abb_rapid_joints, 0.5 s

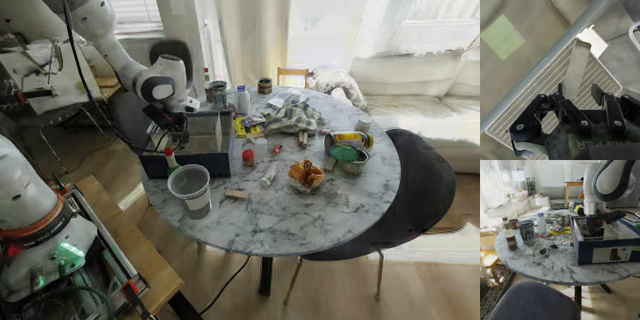R joints 13 21 0 -135 14 149 5, 458 127 22, -15 10 -98, 9 99 9, 52. Camera 125 -572 576, 52 52 -68, 67 -74 -6
MoveAbsJ [13.3,20.7,0.1,-135.1,14.0,149.2,5.4], vmax, fine, tool0;
g_MoveTo 52.2;

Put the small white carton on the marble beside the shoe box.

MoveAbsJ [13.4,20.3,-0.1,-135.1,14.0,148.8,5.4], vmax, fine, tool0;
g_MoveTo 0.1;
